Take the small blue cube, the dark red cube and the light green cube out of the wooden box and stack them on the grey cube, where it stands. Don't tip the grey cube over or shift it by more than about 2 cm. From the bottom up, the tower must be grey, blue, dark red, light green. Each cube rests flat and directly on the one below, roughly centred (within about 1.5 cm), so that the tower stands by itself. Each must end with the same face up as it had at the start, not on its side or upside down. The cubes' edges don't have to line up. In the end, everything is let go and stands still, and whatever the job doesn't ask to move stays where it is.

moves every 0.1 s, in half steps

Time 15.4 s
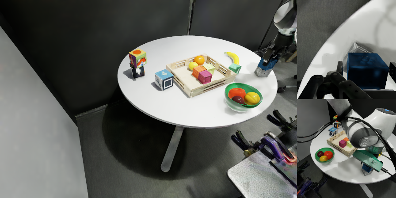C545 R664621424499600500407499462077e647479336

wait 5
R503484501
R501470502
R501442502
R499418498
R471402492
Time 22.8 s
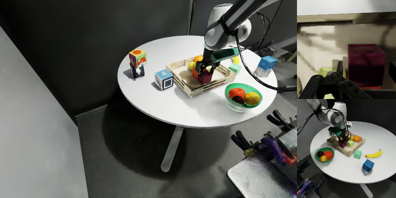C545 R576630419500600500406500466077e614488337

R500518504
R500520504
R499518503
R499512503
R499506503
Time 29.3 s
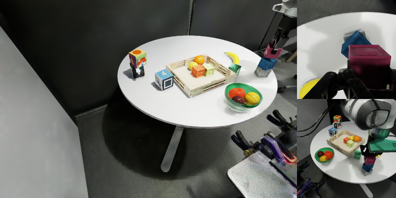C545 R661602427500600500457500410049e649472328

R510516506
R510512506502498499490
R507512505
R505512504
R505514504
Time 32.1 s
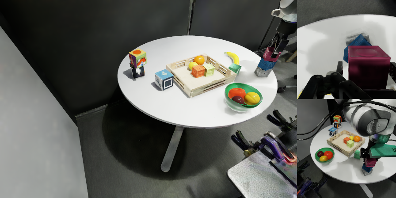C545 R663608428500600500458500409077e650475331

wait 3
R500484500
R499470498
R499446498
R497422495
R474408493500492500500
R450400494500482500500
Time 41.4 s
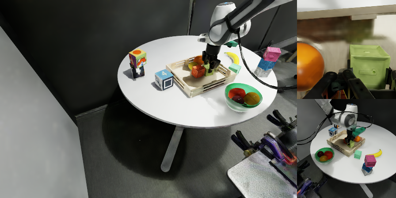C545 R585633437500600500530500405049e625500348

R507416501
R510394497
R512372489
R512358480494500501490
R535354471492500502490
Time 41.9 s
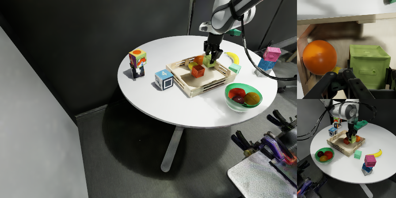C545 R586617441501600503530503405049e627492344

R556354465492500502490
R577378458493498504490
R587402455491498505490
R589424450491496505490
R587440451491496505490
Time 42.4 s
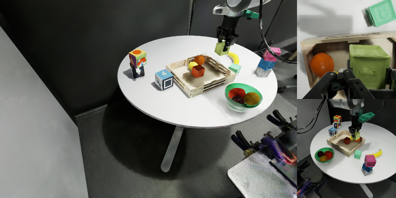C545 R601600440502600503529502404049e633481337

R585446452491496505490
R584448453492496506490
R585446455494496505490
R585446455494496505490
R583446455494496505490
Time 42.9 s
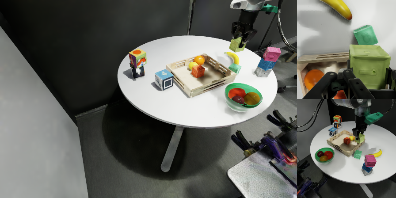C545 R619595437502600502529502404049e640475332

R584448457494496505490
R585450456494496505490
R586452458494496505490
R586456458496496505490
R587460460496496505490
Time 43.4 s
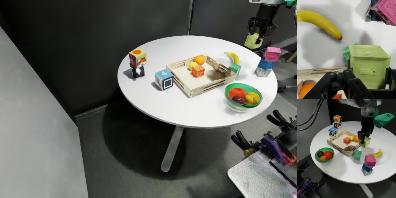C545 R637590435502600502529501404049e645471327

R583464460496494505490
R581470461496494506490
R580474464495496507490
R564476467496496506490
R554484470496496506490
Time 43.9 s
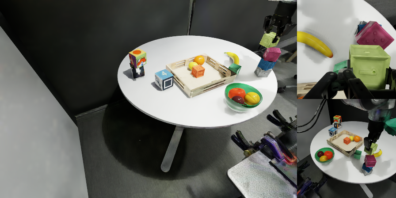C545 R654589432502600501529500404049e649469325

R544490471496496506490
R534492474497496508490
R520490478499496507490
R513494482499496507490
R506498486499496507490
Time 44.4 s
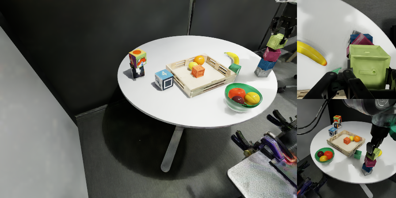C545 R662591429502600499529499404049e652470324

R503502489501496506490
R503504492501496506490
R503504492501496506490
R501506493501496506490
R500508496501496506490
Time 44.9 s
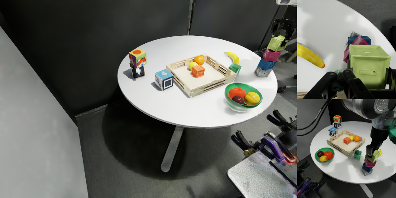C545 R663593428502600500529499404049e652470325

R498508496501496506490
R496502497501496506490
R496498497501496506490
R496494497501496506490
R496492497501496506490
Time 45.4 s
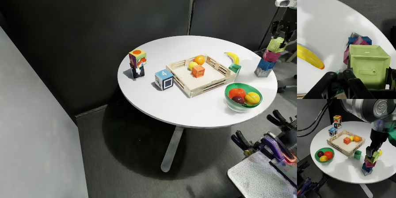C545 R663595428502600500529499404049e652470325

R495490496501496506490
R495490496499496507490
R495490496501498506490
R495490496
R495492496
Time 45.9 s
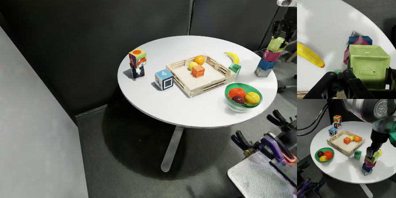C545 R663595428500600500530500405049e653470325

R495492496
R495494496
R497496495
R499496494
R500498496
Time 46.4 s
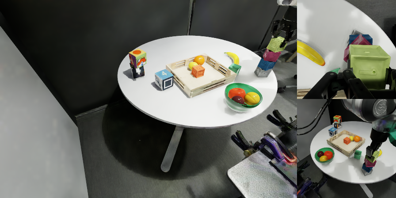C545 R663594428499600501531501405049e653470325

hold
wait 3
R500504500
R500506500
R500506500497500499536
R500504500499500498536
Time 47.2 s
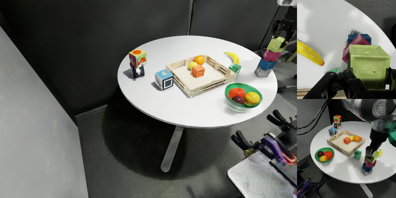C545 R663594427499600500531500405053e653470324

R501504502499500498536
R501504502499500498527
R501504502499500498517
R501504502499500498508
hold
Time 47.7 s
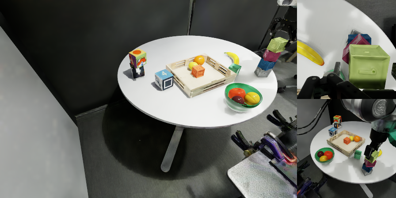C545 R663594427499600500531500405084e653470324

hold
hold
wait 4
R501486502
R501470502
R504442503
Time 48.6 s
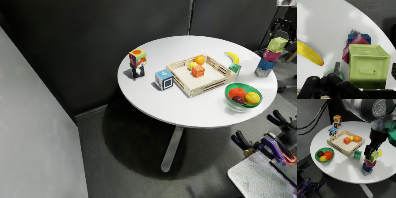C545 R662594427500600500531500405084e653469324

R503418501
R511402503
R518398504
R523416506
R530436507
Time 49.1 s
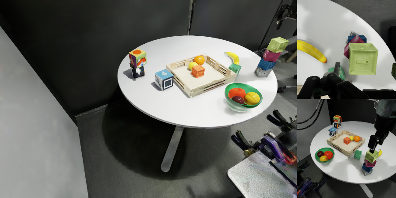C545 R665579429502600500530499405084e651466320

R522462504
R514480502499498507500
R504488500499498507500
R500490500501496506500
R497490504501496506500
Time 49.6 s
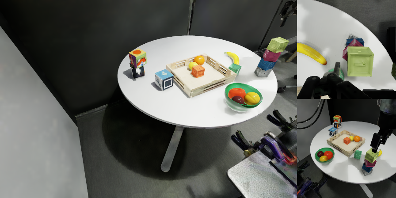C545 R668577429502600499530499404084e652466319

R497490504501496506500
R499490503501498506500
R500492500
R500496500
hold
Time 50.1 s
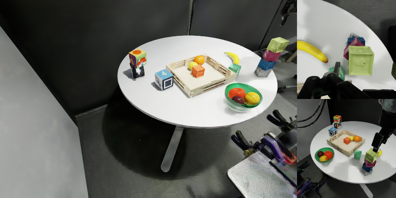C545 R668576429499600500531500405084e652466319

R495498498
R495500498
hold
hold
hold
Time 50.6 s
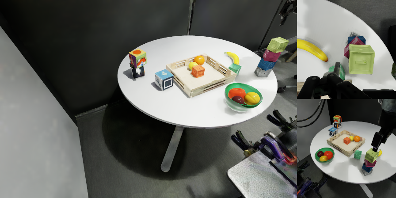C545 R667576429499600500531500405084e652466319

hold
hold
hold
hold
hold
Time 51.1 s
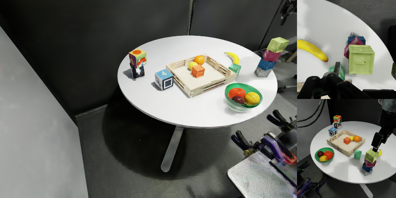C545 R667576429499600500531500405084e652466319

hold
hold
hold
hold
hold
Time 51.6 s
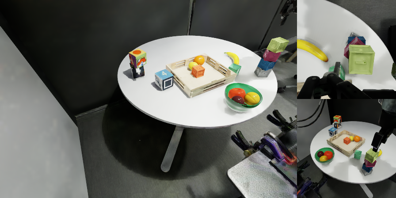C545 R667576429499600500531500405084e652466319

done
